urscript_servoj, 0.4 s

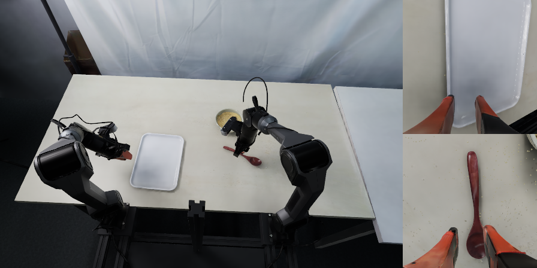R joints 23 100 -62 3 56 -39, 286 -162 86, 1 2 -100, 88 -48 0, 30. L joints 29 88 -37 -34 62 53, 207 295 92, 10 -51 -86, -4 -86 51, 19. Camera -195 -21 931, 53 3 -85, 7 -100 1
servoj([0.4044, 1.7499, -1.0814, 0.0458, 0.9726, -0.6831]) # right
rq_move(179) # right
servoj([0.5049, 1.5276, -0.6528, -0.5965, 1.0895, 0.9165]) # left
rq_move(207) # left

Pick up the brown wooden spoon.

servoj([0.3755, 1.8487, -1.0183, 0.0531, 0.8239, -0.7723]) # right
rq_move(205) # left
